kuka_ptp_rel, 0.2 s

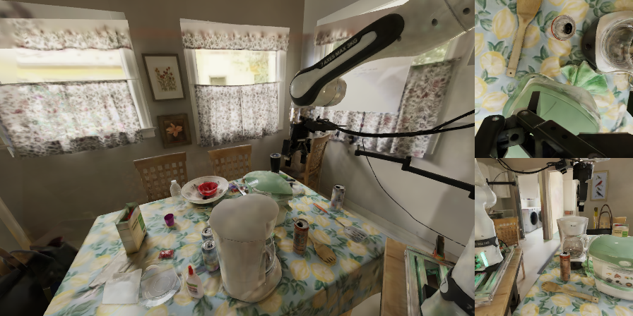R joints -10 -8 -8 -129 8 117 -6, 467 -117 380, -1 16 -99, 25 96 15, 88. Camera 221 478 662, 64 -68 -36, -74 -67 -7

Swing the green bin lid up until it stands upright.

PTP_REL {A1 -1.04, A2 2.09, A3 -1.34, A4 2.73, A5 2.18, A6 -0.52, A7 -1.96}
